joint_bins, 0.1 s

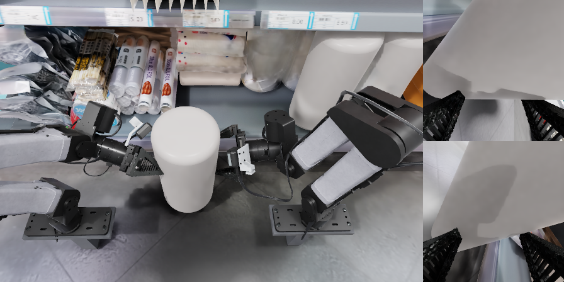R joints 33 84 6 54 -52 -68, 153 -55 91, 6 96 -26, 67 16 73, 94. L joints -26 62 16 -9 62 -6, 106 87 102, -17 -91 -39, -58 -23 78, 94. Camera -252 -15 721, 58 -5 -81, -3 -100 4

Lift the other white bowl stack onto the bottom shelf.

123 113 131 111 126 127 255 126 126 133 129 126 121 255
